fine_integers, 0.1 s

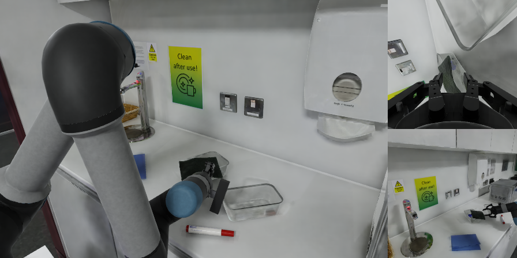R 588 -90 71, 80 43 -42, -48 3 -88, 42. Camera 45 -556 573, 66 63 -41, 68 -73 -3
58759,-8994,7073,-16034,12647,-5219,4207

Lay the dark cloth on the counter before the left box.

59692,-8503,6882,-16045,12638,-5231,3601
